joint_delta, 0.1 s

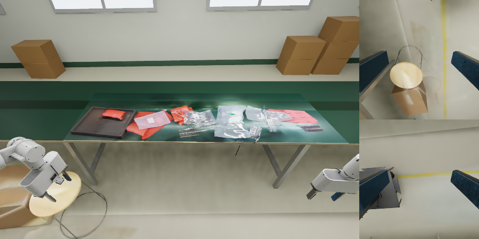R joints -67 35 70 -72 57 87 1, 395 -616 116, 0 -1 -100, -8 -100 0, 94. L joints -121 -47 144 -75 -54 71 76, 446 567 109, 0 0 -100, -98 19 0, 94. Torso joints 368. Base. Camera 58 2 879, 75 1 -66, 0 -100 -1

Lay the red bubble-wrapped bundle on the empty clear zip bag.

B509500500
